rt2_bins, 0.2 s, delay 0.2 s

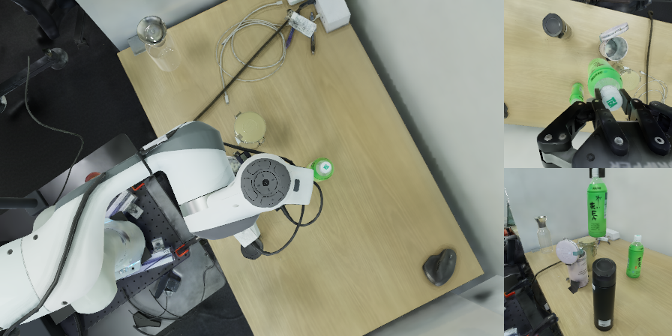R 437 -100 440, 2 4 -100, -3 100 4, 33. Camera 399 -127 1361, 4 6 -100, 81 -58 0

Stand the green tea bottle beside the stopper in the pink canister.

0 122 138 130 127 127 132 255
